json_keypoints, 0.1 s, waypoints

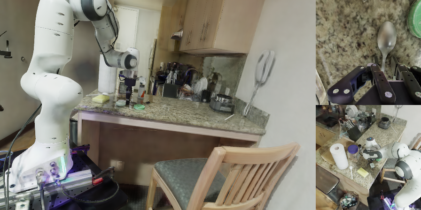R 508 178 13, 0 0 -100, -70 -72 0, 27. Camera -200 -662 349, 74 60 -29, 66 -74 16
{"arm": {"points": [507.7, 178.2, 133.0, 524.7, 194.9, 13.0, 491.6, 161.1, 13.0]}}

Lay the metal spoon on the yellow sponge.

{"arm": {"points": [506.8, 177.2, 133.0, 513.7, 183.7, 13.0, 499.7, 169.4, 13.1]}}
